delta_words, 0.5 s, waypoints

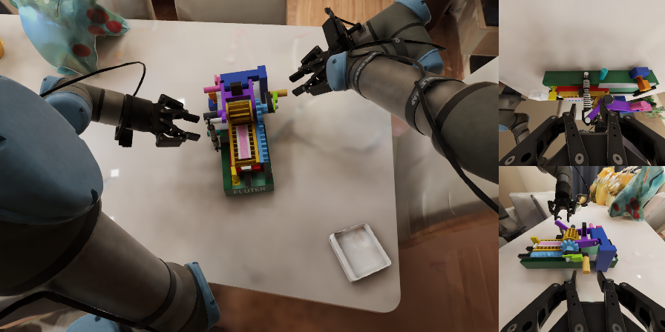R 70 633 570, -82 57 -8, -10 0 99, 44. L -188 625 442, 81 58 8, -10 0 99, 51. Camera 758, -7 88 46, 100 8 0

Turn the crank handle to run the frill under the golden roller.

R left 31 down 23 near 3 close 1 L right 0 tipaway 0 open 1
